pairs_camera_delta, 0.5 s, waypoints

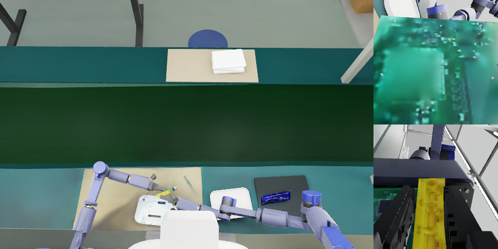R -104 319 1191, -95 -31 -1, 9 -24 -97, 16. L -104 291 1227, 96 28 -1, 7 -28 -96, 82. Camera 1351, -1 -46 -89

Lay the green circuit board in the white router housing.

R: position x=+0 y=+0 z=-1 rotation rx=+0.1 ry=-0.1 rz=+0.1 grip=-16 | L: position x=-1 y=-2 z=+1 rotation rx=+3.6 ry=-1.6 rz=+0.8 grip=-48
